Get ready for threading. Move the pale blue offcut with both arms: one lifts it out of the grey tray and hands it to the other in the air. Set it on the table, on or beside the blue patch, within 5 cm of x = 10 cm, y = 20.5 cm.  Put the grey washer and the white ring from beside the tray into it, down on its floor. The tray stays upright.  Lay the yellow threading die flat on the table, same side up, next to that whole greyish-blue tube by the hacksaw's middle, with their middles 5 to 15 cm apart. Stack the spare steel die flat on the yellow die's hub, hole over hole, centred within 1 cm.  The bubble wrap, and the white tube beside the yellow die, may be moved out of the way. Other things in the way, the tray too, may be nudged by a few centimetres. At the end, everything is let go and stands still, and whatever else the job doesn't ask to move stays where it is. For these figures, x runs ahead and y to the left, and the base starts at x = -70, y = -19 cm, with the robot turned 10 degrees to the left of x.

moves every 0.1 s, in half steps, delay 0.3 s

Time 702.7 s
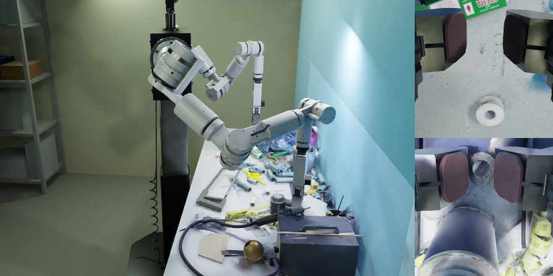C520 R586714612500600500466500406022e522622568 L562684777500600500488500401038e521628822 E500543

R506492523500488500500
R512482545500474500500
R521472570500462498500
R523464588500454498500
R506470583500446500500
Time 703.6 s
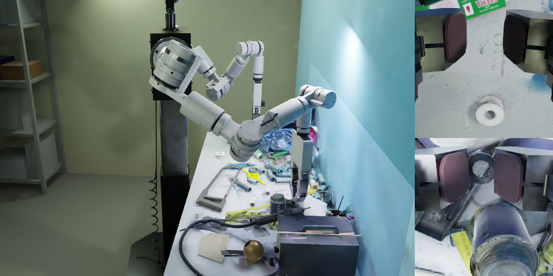C520 R589706630500600500509500400022e532618578 L562684777500600500488500401038e522628822 E500543

R452502518500438500500
R451502516500438500500
R451504514500438500500
R459510511500448500500
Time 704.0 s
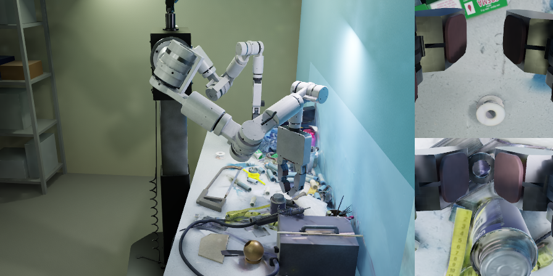C520 R582705638500600499556499417022e532619580 L562684778500600500488500401038e521628823 E500543

R465516507500460500500
R474534502500480500500e480524498
R480550500e474532500
R486530501
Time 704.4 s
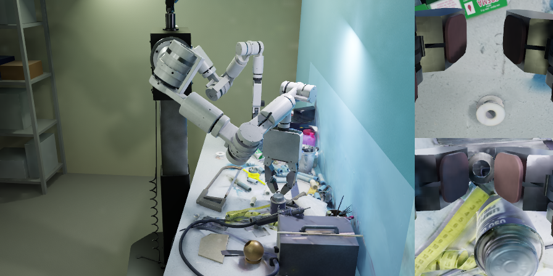C520 R572706641500600499586499449022e530621578 L562684778500600500488500401038e521628823 E500543

R494508500
hold
hold
R506510500
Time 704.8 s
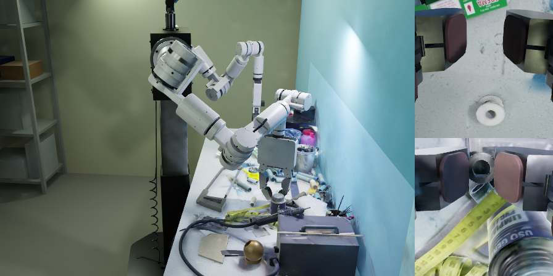C520 R568713641500600499589500454022e526625577 L562684778500600500488500401038e521628822 E500543

R512520503
R506520500
R500518500
R500510500
hold
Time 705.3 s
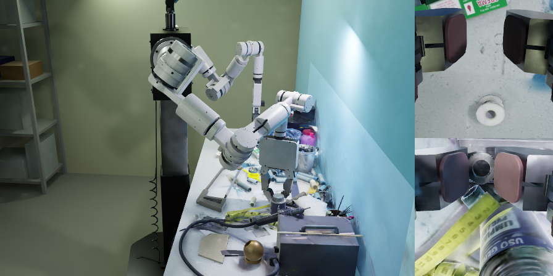C520 R570715641500600500588499453022e526625577 L562684778500600500488500401038e521628822 E500543

hold
hold
R498504502
R494506503
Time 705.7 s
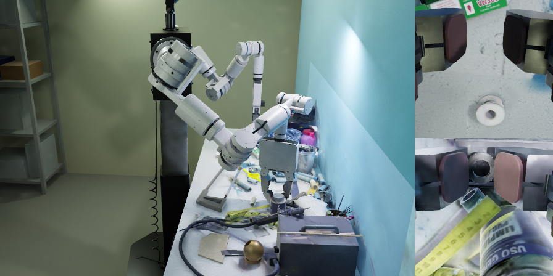C520 R570717641500600500588500453022e525626577 L562684778500600500488500401038e521628822 E500543

R496504502
hold
hold
hold
R498498500500500500507
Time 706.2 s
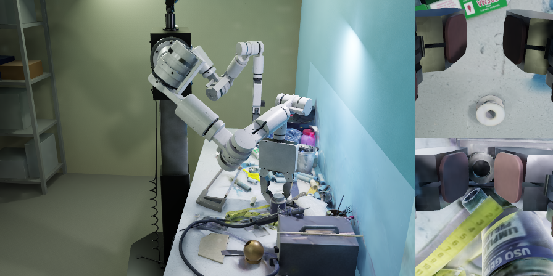C520 R569718641500600499588500453022e525626577 L562684778500600500488500401038e521628822 E500543

R500498500500500500507
R500498500500500500508
R500498500500500500505
hold
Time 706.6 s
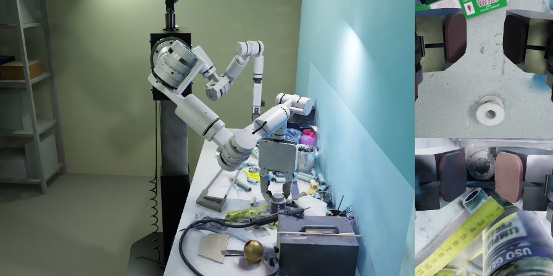C520 R569718641500600499589500453026e525626577 L562684778500600500488500401038e521628822 E500543

hold
R500474500
R498448500
R509446515
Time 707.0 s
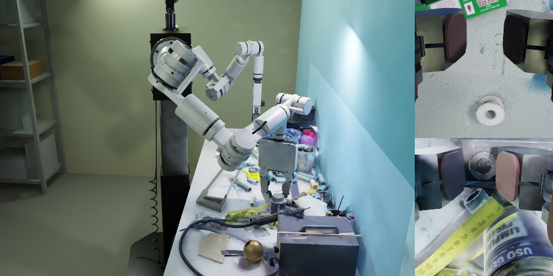C520 R569718642500600500588500453033e525626577 L562684778500600500488500401038e521628822 E500543

R516452527
R511472519
R506492504
R500500500
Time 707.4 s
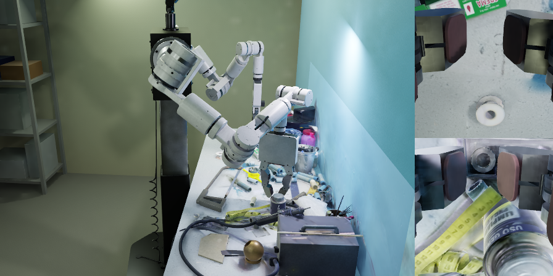C520 R570709643500600499589499454034e528623579 L562684777500600500488500401038e521628822 E500543

hold
hold
hold
R496482502
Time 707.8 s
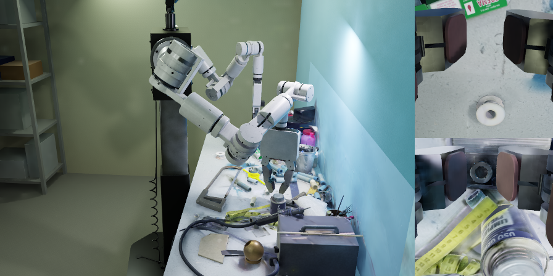C520 R571706645501600499589499454033e531622581 L562684778500600500488500401038e521628823 E500543

R494462505
R493440509500500500505
R489426511500500500505
R493436509
R495452508e512498525
R496474506e504508520
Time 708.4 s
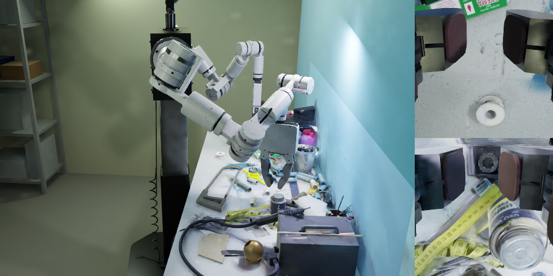C520 R569697645499600499588500453036e533619582 L562684778500600500488500401038e521628822 E500543

R499492508
hold
hold
B497500494
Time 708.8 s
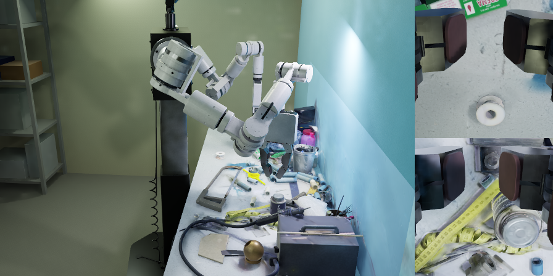C520 R568688647500600499588500453037e536618585 L562684778500600500488500401038e521628822 E500543

B494500489
B492500484
B490500481
B489500479
B488500478
B488500478
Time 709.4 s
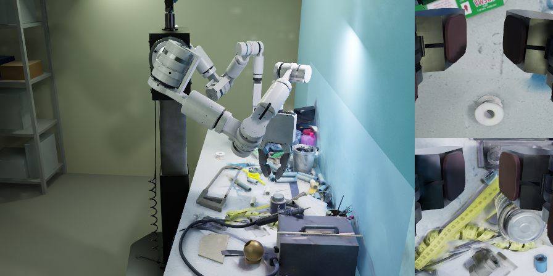C520 R566688645500600499588500452037e533618584 L562684776500600500486500401038e522628822 E500543

B488499477
B488499477
B488499477
B488499477
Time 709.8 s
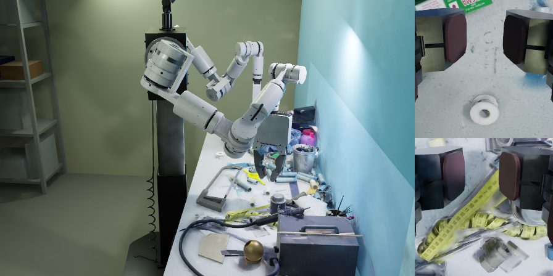C520 R560688641500600499586500449037e525618582 L561684772500600500483500401038e523628819 E500543

B488500477
B488500477
B488500478
B488499477
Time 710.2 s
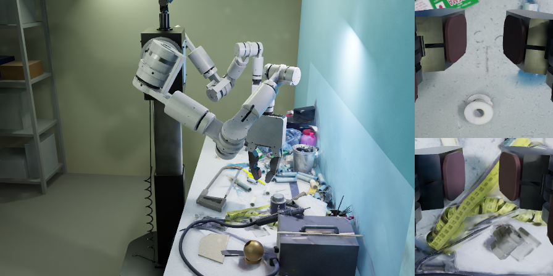C520 R554688637500600499584500445037e517618579 L560684768500600500479500402038e523628816 E500543

B489499477
B489499477
B489499477
B488499477
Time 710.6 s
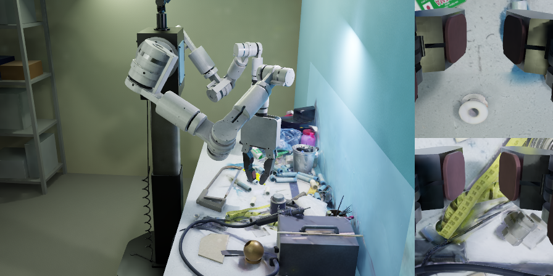C520 R548688633500600499582500442037e509618577 L559684764500600500475500403038e524628814 E500543

B488499477
B488499477
B488500477
B488500478
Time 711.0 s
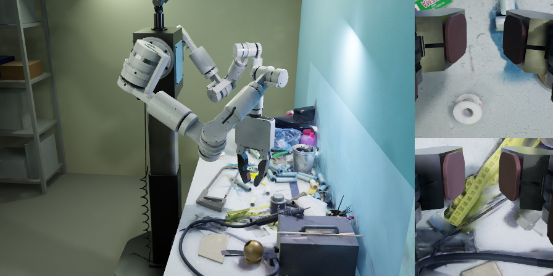C520 R542688630500600499579500439037e500618574 L558684760500600500472500404038e525628811 E500543

B488500478
B488500477
B488500477
B488500477
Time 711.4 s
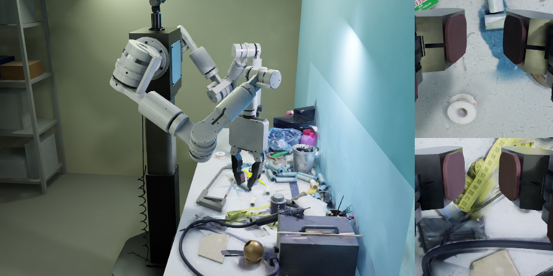C520 R535688626500600499577500436037e492618573 L556684755500600500468500405038e526628808 E500543

B489500477
B489500477
B489500477
B488500477
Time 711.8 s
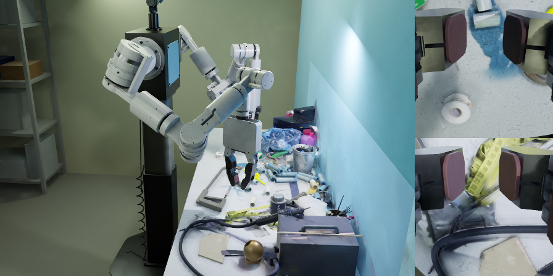C520 R528688623500600499574500433037e483618571 L554684751500600500464500407038e526628805 E500543

B488500477
B488501477
B488501477
B488501477
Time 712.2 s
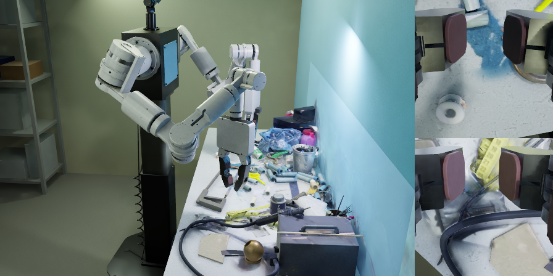C520 R522688620500600499572500430037e475618570 L553684747500600500461500408038e526628802 E500543

B488501478
B488501478
B491501483
B494501489
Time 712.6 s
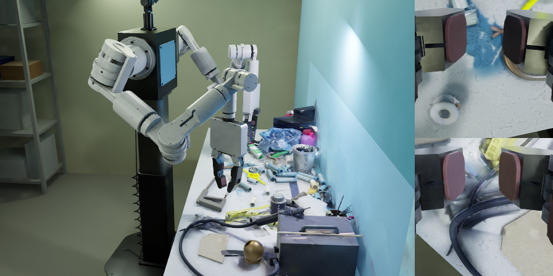C520 R515688617500600499569500428037e466618569 L551684743500600500457500410038e527628799 E500543

B497501493
hold
hold
hold
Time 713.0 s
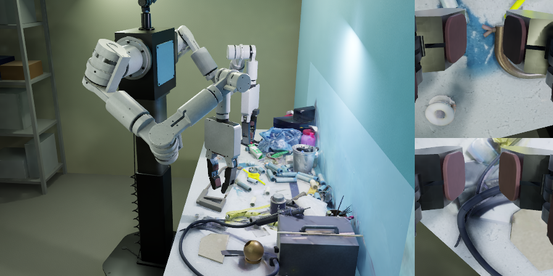C520 R510688615500600499567500425037e459618569 L549684740500600500454500411038e527628796 E500543

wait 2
R488508501500518500500
R474518505500534500500
R462526506500546500500
R455530509500556500500
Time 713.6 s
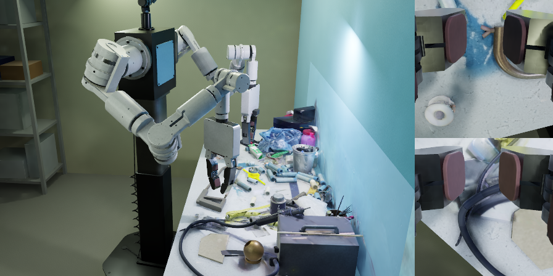C520 R509689615500600499564500423037e458618569 L549684740500600500454500411038e527628796 E500543

R451530510500558500500
R451530510502558499500
R451532510502558499500
R451532510501558502500e456550523
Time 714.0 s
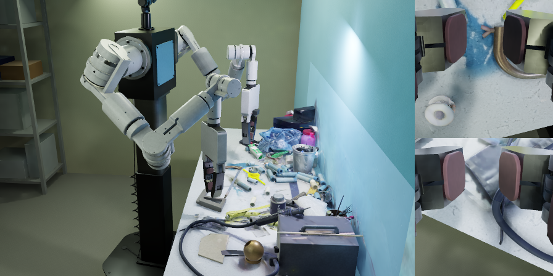C520 R501694617500600499530499405037e452626570 L549684740500600500454500411038e527628796 E500543

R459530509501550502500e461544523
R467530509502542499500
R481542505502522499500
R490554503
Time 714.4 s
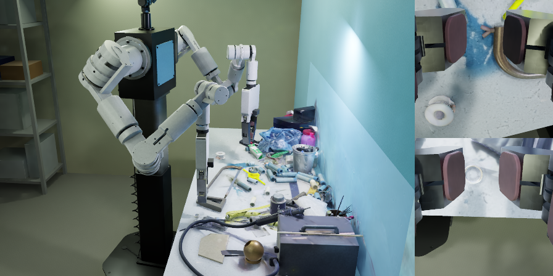C520 R491701618500600499485499401037e443635573 L549684740500600500454500411038e527628796 E500543

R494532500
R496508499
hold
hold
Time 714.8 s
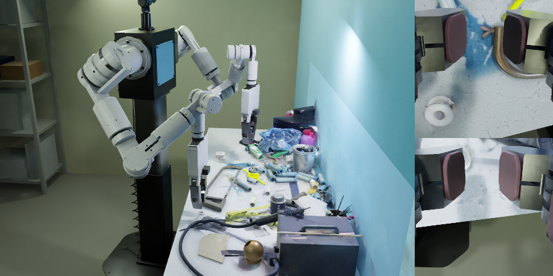C520 R487709620501600500471501404037e436641575 L549684740500600500454500411038e527628796 E500543

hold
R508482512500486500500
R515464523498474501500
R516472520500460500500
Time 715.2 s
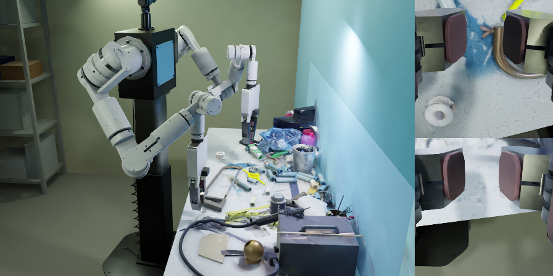C520 R487710620500600500471501404037e435641575 L550684740500600500454500411038e527628796 E500543

R513488517500446500500
R509496510499444498500
R510498512500444500500
R507498510498444501500
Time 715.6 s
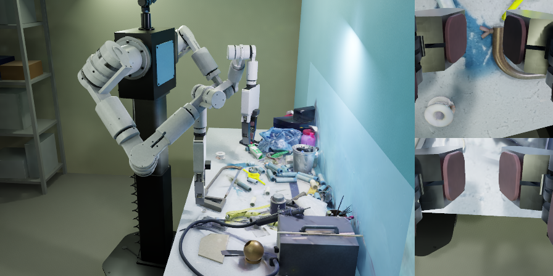C520 R489704624500600500496500400037e442637576 L550684739500600500454500411038e527628796 E500543

R510498512500444500500
R510500512500444500500
R509500510500444500500
R510500512500444500500
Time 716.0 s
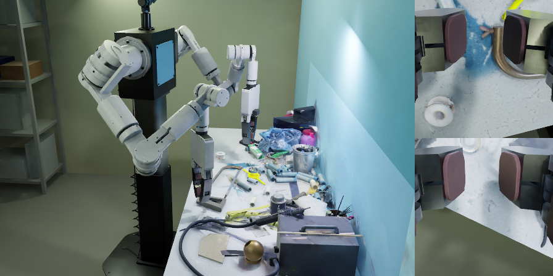C520 R491704627500600500541500409037e446633574 L550684739500600500454500411038e527628796 E500543

R510500512498444499500
R507502510500448500500
R506504507500452500500
R505522503498474501500
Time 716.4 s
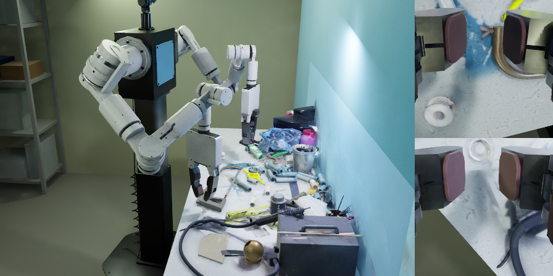C520 R493704630500600500576500435037e449629573 L550684739500600500454500411038e527628796 E500543

R503540503
R499526502
R496506501
hold
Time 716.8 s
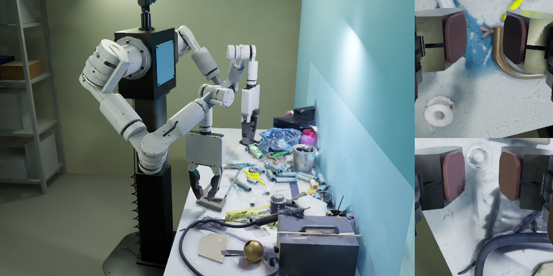C520 R495707631500600499591500459037e451627572 L550684739500600500454500411038e527628796 E500543

hold
R496514493502500499508
R492526486502500499508
R492536488
R497542497
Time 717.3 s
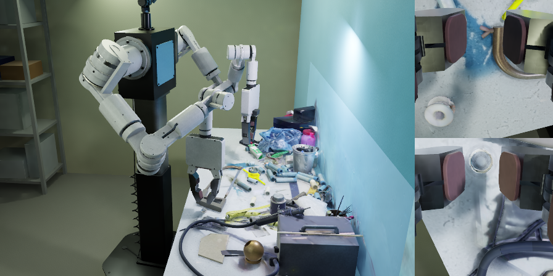C520 R494710631499600500591500459040e450629572 L549684739500600500454500411038e527628796 E500543

R496532501
R496520501
R498510501
hold
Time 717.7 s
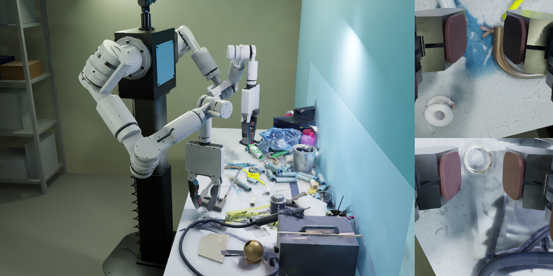C520 R494717630500600500591500459043e445631570 L549684740500600500454500411038e527628796 E500543

hold
hold
R500502500
R498504499
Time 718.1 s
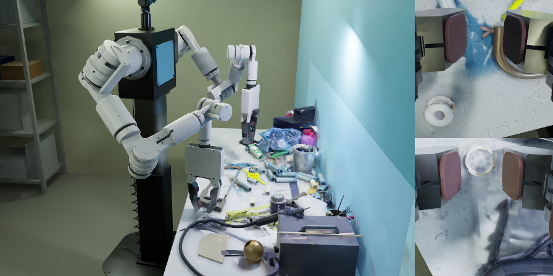C520 R493719630500600500591500459043e444631571 L549684740500600500454500411038e527628796 E500543

R498504499
R498506501
R498504501500500500494
R500502500500500500494
R500502500
hold
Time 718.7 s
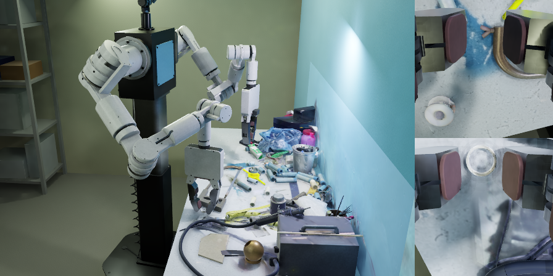C520 R493720630500600500591500459039e444632570 L549684740500600500454500411038e527628796 E500543

R500502500500500500496
R500504500
hold
hold
R500502500500500500493
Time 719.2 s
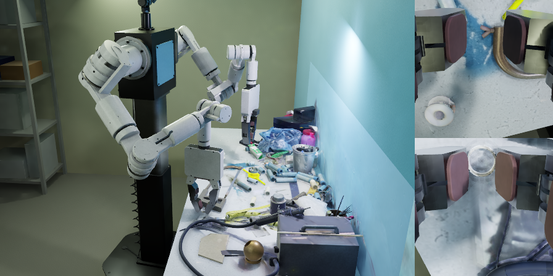C520 R493721630500600500591500459032e444632570 L549684740500600500454500411038e527628796 E500543

R500504500500500500493
hold
hold
hold
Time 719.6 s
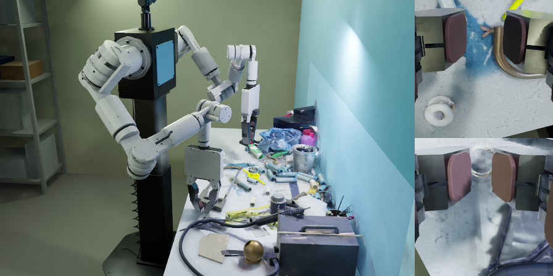C520 R493721630500600500591500459023e443632570 L549684740500600500454500411038e527628796 E500543

hold
hold
hold
R500494500
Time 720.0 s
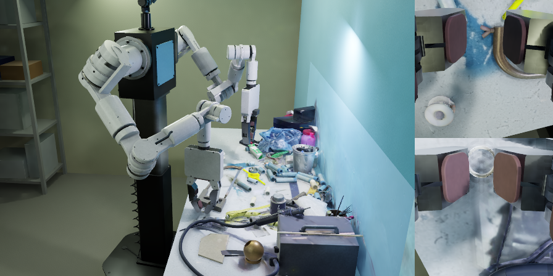C520 R493721630500600500591500459022e443632570 L549684740500600500454500411038e527628796 E500543

R500490500
R502478499
R500466500
R502460499
R502456501
R502474501
R502494501
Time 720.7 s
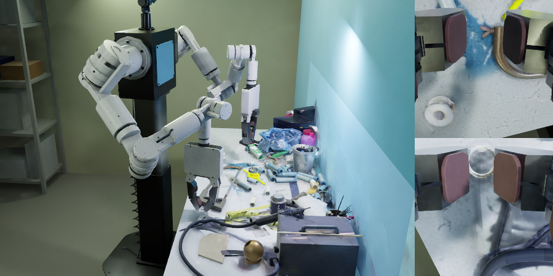C520 R492717629499600499591501459022e445631570 L549684740500600500454500411038e527628796 E500543

hold
hold
B502500506
B505500511
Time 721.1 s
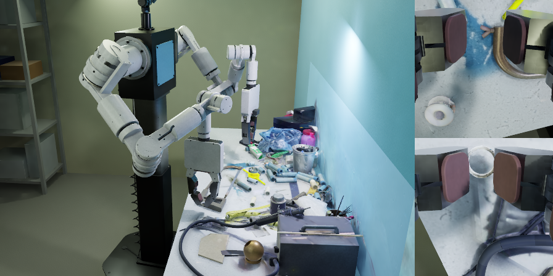C520 R493712628500600499591500459022e447629570 L549684740500600500454500411038e527628796 E500543

B508500516
B511500519
B512500521
B512500522
B512500522
B512500523
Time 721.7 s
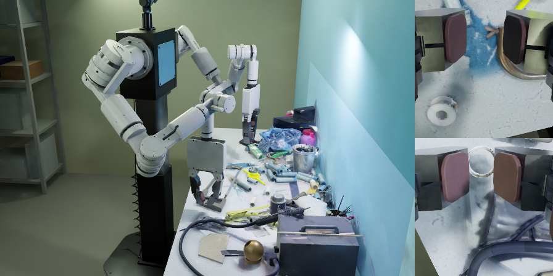C520 R496712630500600499592500460022e452629570 L551684742500600500456500410038e527628798 E500543

B512499523
B512499523
B512499523
B512499523
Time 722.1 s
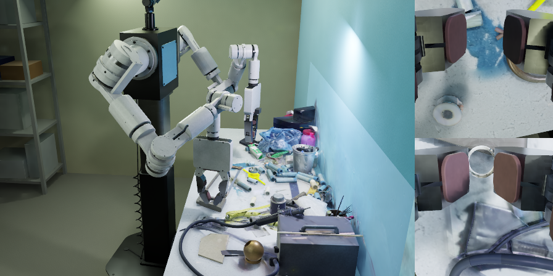C520 R503712632500600499593500464022e460629570 L553684746500600500459500409038e527628801 E500543

B512500523
B512500523
B512500522
B512499522
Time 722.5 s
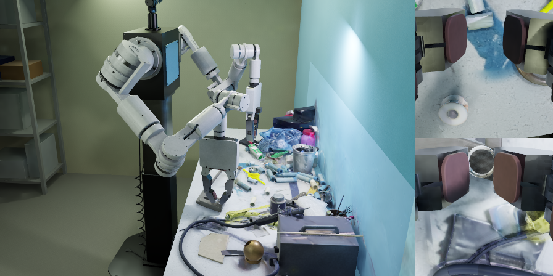C520 R509712634500600499595500468022e469629571 L555684750500600500463500407038e527628803 E500543

B512499522
B512499523
B512499523
B512499523
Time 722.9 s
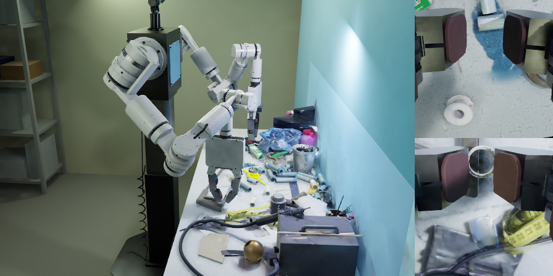C520 R515712636500600499596500471022e478629572 L556684754500600500466500406038e527628806 E500543

B512500523
B512500523
B512500523
B509500517
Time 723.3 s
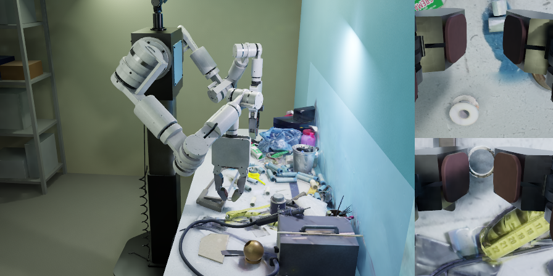C520 R521712638500600499597500475022e486629573 L558684758500600500470500405038e526628809 E500543

B506500511
B503500507
hold
hold
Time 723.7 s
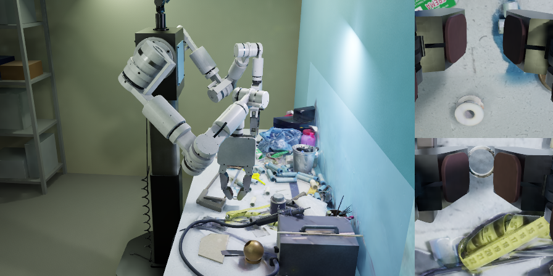C520 R527712641500600499598500478022e494629574 L559684761500600500473500404038e526628812 E500543

hold
hold
hold
hold
